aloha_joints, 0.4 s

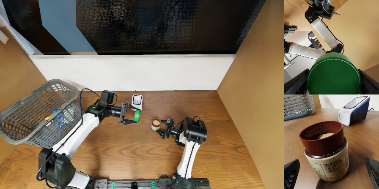R joints -17 132 38 62 -76 -21, 369 -194 38, 49 86 -14, 85 -51 -15, 97. L joints -21 91 79 -34 67 -99, 298 -23 325, -6 -96 -29, 77 -22 60, 66. Camera -49 -47 916, 64 -1 -77, -2 -100 0
[-0.364, 1.586, 1.384, -0.589, 1.170, -1.721, 0.68, -0.304, 2.298, 0.655, 1.076, -1.323, -0.372, 0.99]

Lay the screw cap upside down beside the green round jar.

[-0.364, 1.586, 1.384, -0.589, 1.170, -1.721, 0.57, -0.395, 2.076, 0.687, 0.442, -1.385, -0.776, 1.00]
